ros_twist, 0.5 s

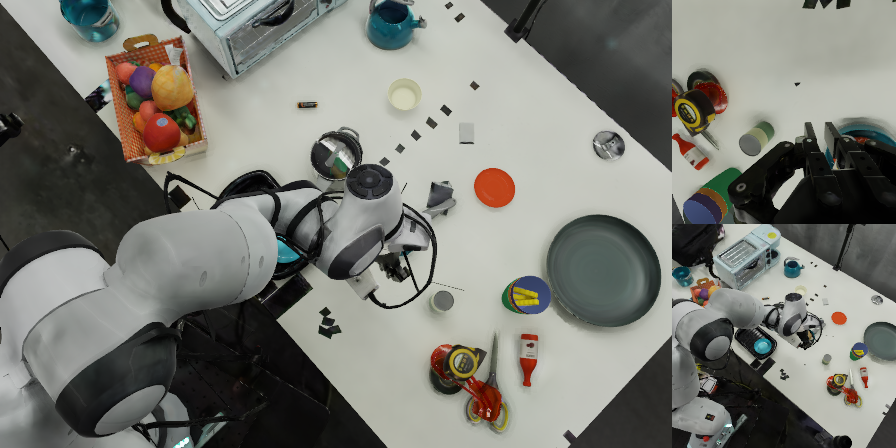R 496 -256 114, -13 -26 -96, 36 89 -29, 18. Camera 306 -243 1179, 20 11 -97, 49 -87 0

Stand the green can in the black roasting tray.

twist: {linear: {x: 0.010, y: -0.119, z: 0.010}, angular: {x: 0.21, y: -0.08, z: 0.00}}
gripper: {position: 0.018}
